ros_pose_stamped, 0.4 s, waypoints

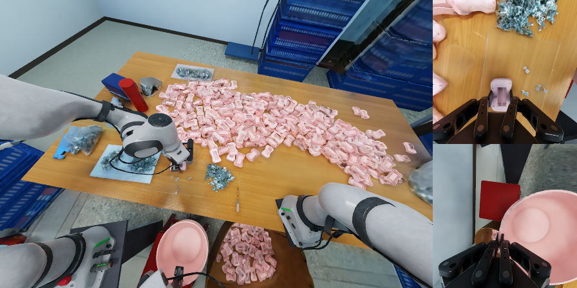R -161 106 47, -9 -2 -100, 96 -25 -8, 7. L 303 111 23, -13 1 -99, -99 7 13, 44. Camera 81 -13 699, 44 -14 -89, -14 -99 8
right_pose: {position: {x: -0.1614, y: 0.1056, z: 0.0468}, orientation: {x: -0.789, y: -0.612, z: 0.042, w: 0.021}}
right_gripper: {position: 0.0068}
left_pose: {position: {x: 0.3035, y: 0.1111, z: 0.0231}, orientation: {x: 0.680, y: -0.730, z: -0.050, w: 0.043}}
left_gripper: {position: 0.0438}

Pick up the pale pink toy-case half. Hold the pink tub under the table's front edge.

right_pose: {position: {x: -0.1333, y: 0.1373, z: -0.0794}, orientation: {x: -0.632, y: -0.774, z: 0.034, w: 0.028}}
right_gripper: {position: 0.0000}
left_pose: {position: {x: 0.3037, y: 0.1122, z: 0.0250}, orientation: {x: 0.680, y: -0.730, z: -0.050, w: 0.040}}
left_gripper: {position: 0.0038}
